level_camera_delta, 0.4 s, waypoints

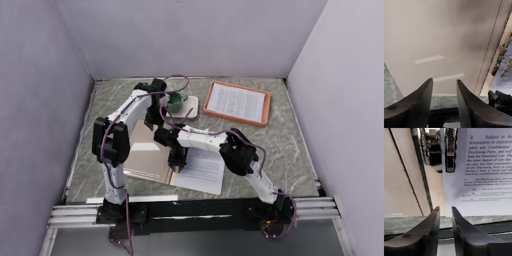R -59 923 364, 1 100 -1, 98 -1 -18, 18. L -159 843 531, 2 99 13, 98 0 -20, 35. Camera 957, 1 85 53, 100 -1 0

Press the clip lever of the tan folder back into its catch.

R586477522501500507499 L516508501501498484501
